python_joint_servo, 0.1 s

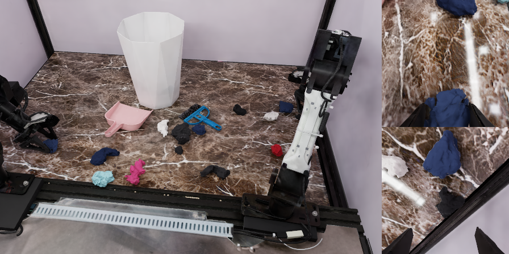R joints -16 118 94 -65 -4 -59, 383 -517 77, 6 6 -100, 64 -77 -1, 78. L joints 7 81 28 -42 37 99, 163 316 20, -2 -61 -79, -100 1 1, 51. Camera -486 -221 767, 72 9 -69, 12 -99 0
right.servo_j([-0.271, 2.053, 1.649, -1.128, -0.071, -1.026])
right.gripper.move(0.078)
left.servo_j([0.129, 1.414, 0.482, -0.741, 0.638, 1.733])
left.gripper.move(0.051)

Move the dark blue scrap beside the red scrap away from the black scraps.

right.servo_j([-0.243, 2.130, 1.690, -1.108, -0.028, -0.896])
right.gripper.move(0.079)
left.servo_j([0.129, 1.401, 0.491, -0.763, 0.638, 1.733])
left.gripper.move(0.064)
